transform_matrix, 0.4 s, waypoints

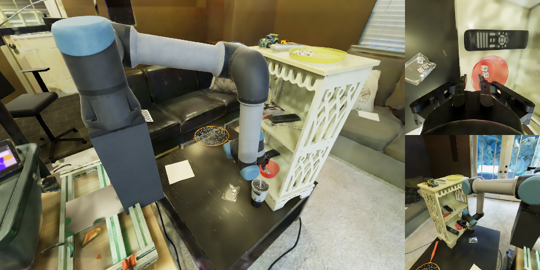R 626 -54 142, 30 -5 -95, 94 -15 30, 30. Camera -8 -514 907, 40 71 -58, 86 -51 -3
matrix: 0.158 0.941 0.298 0.626 0.987 -0.151 -0.047 -0.054 0.001 0.302 -0.953 0.142; gripper: 0.030

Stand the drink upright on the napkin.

matrix: 0.185 0.931 0.315 0.608 0.982 -0.184 -0.032 -0.050 0.029 0.315 -0.949 0.177
